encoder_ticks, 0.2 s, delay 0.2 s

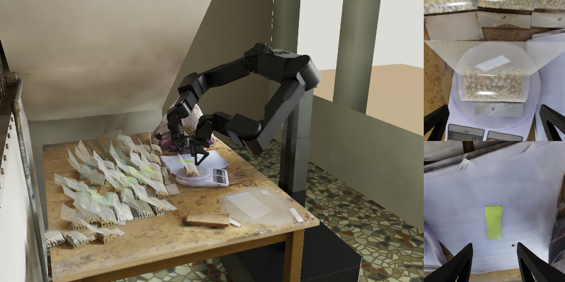R joints -64 24 88 -81 -97 -67 70, 444 -134 82, -20 4 -98, -19 -98 0, 48. L joints 53 -22 -82 101 56 70 -71, 433 65 104, 29 -4 -95, -12 -99 1, 100. Camera 940 1689 808, -32 -88 -34, -94 34 0
1318,2326,3048,1122,940,1288,2844,48,2647,1803,1112,3197,2687,2841,1236,100

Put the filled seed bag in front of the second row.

1316,2325,3048,1121,939,1283,2844,50,2640,1806,1115,3185,2691,2831,1247,100
